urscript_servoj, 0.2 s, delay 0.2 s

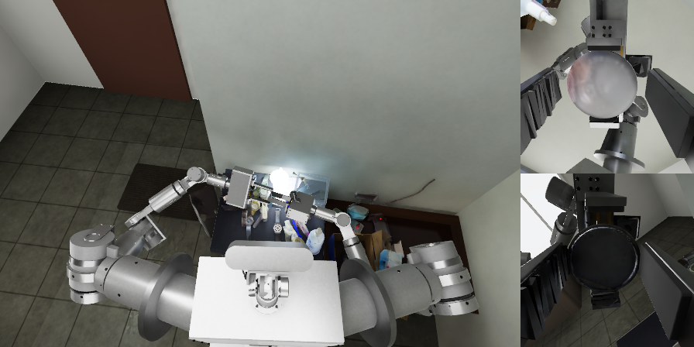R joints 103 -83 -97 -93 74 51 -31, 394 -23 364, 33 94 -2, 77 -28 -57, 43. L joints 47 71 -42 -81 -108 51 -60, 400 -5 363, -24 -97 -8, 54 -20 82, 56. Camera -172 11 1486, 52 2 -86, 3 -100 0
servoj([1.7904, -1.4572, -1.6943, -1.6257, 1.2996, 0.8889, -0.5363]) # right
rq_move(140) # right
servoj([0.8214, 1.2444, -0.7381, -1.4177, -1.8836, 0.8840, -1.0530]) # left
rq_move(106) # left

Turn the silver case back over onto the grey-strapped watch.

rq_move(150) # right
servoj([0.8253, 1.2505, -0.7392, -1.4162, -1.8822, 0.8804, -1.0429]) # left
rq_move(122) # left
